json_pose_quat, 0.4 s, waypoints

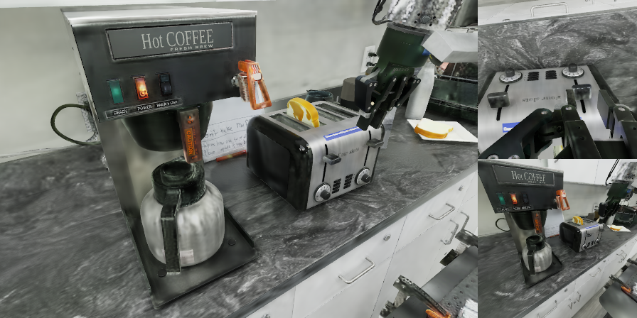R 340 176 252, 18 7 -98, 9 99 9, 28. Camera 45 635 456, 75 -44 -49, -52 -86 -2
{"arm": {"position": [0.340, 0.176, 0.252], "rotation": [0.091, 0.050, 0.994, 0.039], "gripper": 0.028}}

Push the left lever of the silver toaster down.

{"arm": {"position": [0.361, 0.187, 0.238], "rotation": [0.094, 0.027, 0.995, 0.009], "gripper": 0.000}}
